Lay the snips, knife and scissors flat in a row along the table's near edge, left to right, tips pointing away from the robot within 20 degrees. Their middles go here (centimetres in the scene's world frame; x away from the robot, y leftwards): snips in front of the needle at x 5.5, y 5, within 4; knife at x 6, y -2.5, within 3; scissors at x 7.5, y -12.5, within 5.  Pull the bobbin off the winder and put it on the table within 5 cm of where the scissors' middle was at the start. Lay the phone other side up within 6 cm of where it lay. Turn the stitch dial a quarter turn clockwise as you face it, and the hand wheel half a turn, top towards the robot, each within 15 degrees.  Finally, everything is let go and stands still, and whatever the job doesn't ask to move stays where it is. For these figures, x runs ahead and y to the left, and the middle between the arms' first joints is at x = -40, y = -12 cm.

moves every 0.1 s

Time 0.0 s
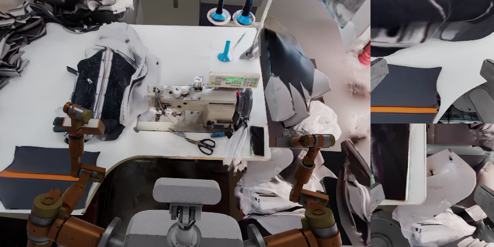C565 R617785354501596529600500497084e631787291 L387784360499600500600501497084e382782315

L502500501e501500501
L507501503e502499502
L514501506e504498504
L522501509499500501500e508496507
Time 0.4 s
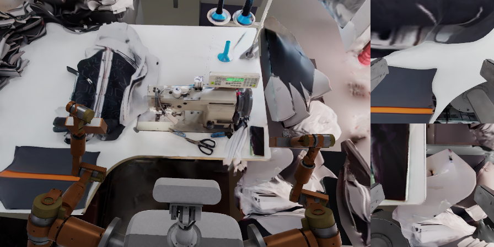C565 R617785354501596529600500497084e631787291 L391784361499600500600501498084e383781316

L529501511e511495509
L536501513500499501500e513494510
L541501513499499502500e515492512
L546501512499499503500e517491513
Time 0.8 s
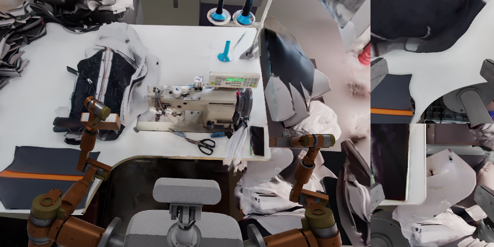C565 R617785354501596529600500497084e631787291 L407784366496600498600504500084e390778321

L551501511500498503500e520489514
L554501509500498504500e522488515
L556502506499497505500e523486515
L558502504500496505500e525484515
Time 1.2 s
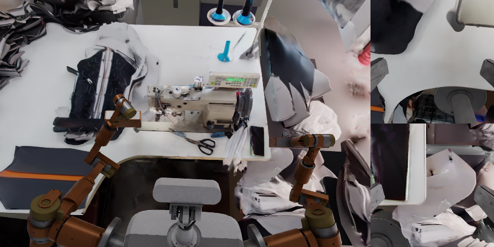C565 R617785354501596529600500497084e631787291 L428784369491600498599509505084e398773326

L558502501501495506500e526483515
L557504498502494506500e527482514
L556505496503493507500e528481513
L553505493503492508500e530479513
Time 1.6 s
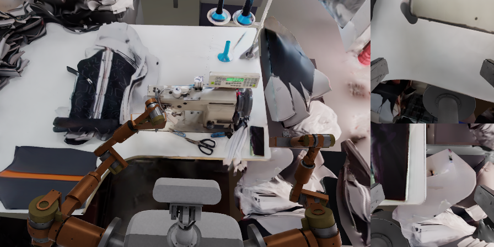C565 R617785354501596529600500497084e631787291 L452785368482598500597518517084e410765332

L550506492505491509500e530478511
L545508492506490509500e529478509
L540508492508489509500e529477508
L535508492509488509500e528477507
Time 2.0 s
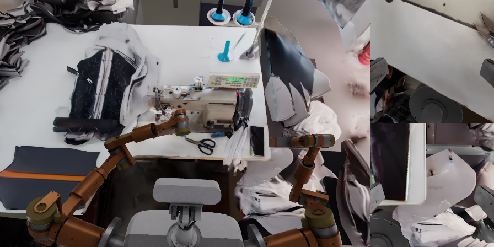C565 R617785354501596529600500497084e631787291 L474788363467594506588528537084e425754336

L531508493510487509500e528477505
L526508494511486508500e528478503
L521507496512486507500e525478502
L518507499513487507500e524479501
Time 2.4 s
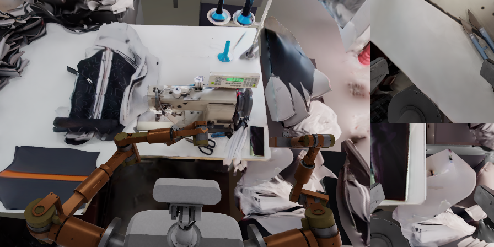C565 R617785354501596529600500497084e631787291 L484790361456589513576529558084e435746338

L515505501514487506500e524480499
L512504503514487505500e521482498
L509503504514487504500e519482498
L507502505514488503500e517484498
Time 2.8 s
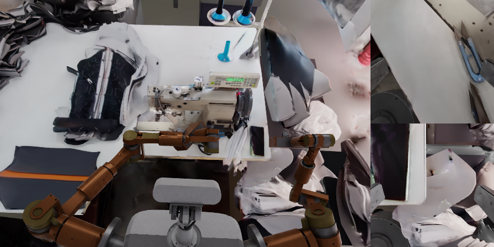C565 R617785354501596529600500497084e631787291 L490792362446581523558517580084e446736336

L505501506512490502500e515487497
L504501506511491502500e513489497
L503501506510492501500e511490497
L502500505508494501500e508493498
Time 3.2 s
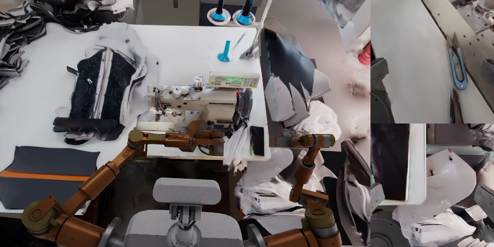C565 R617785354501596529600500497084e631787291 L492791365441576528547503588084e451731335

L501500504506496501500e506495498
L500502502503498500500e503498499
L499503500e500500500
L499503500
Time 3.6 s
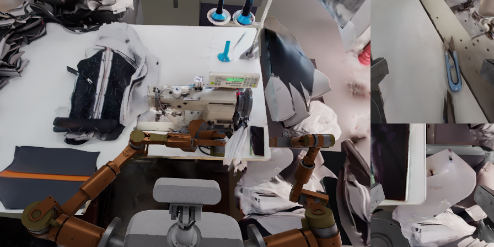C565 R617785354501596529600500497084e631787291 L492791365440574530544500590084e453730335

L499502500
L499502499
L499503499
L500502500
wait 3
L502508504500501500500e503501497
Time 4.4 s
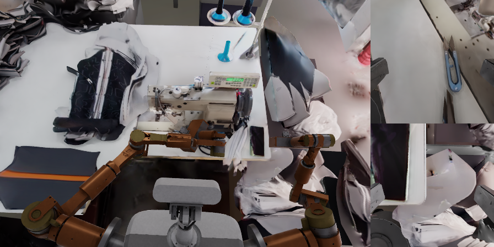C565 R617785354501596529600500497084e631787291 L492791366440575530544499590084e453730334

L506525514499504501500e510501492
L508534523500506501500e515501489
L506525521501504500500e511501491
L502510509e504501496
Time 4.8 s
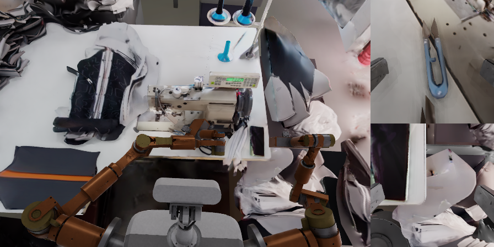C565 R617785354501596529600500497084e631787291 L495802373442574533549500587084e457730331

L500501501
hold
hold
hold
L501501500500500500460
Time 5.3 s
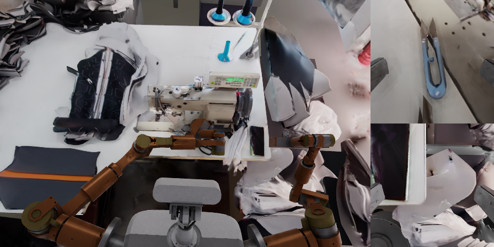C565 R617785354501596529600500497084e631787291 L495802374442574533549500587084e457730331

L501502500500500499460
L500502501500501499480
L500502501500501500495
L500502500
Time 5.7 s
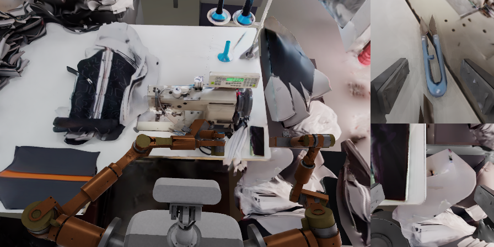C565 R617785354501596529600500497084e631787291 L495803373443575534551500586045e457731331

L501503499
L501503500
hold
L500502500
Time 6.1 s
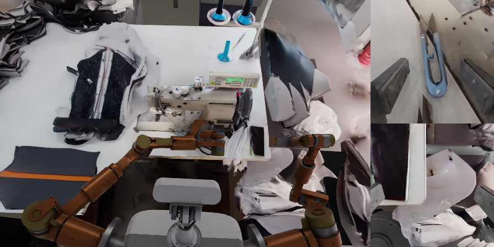C565 R617785354501596529600500497084e631787291 L495804373443575534550500586045e457731330

L500503500
L500503500e501496501
L500502500e501495501
L500502500
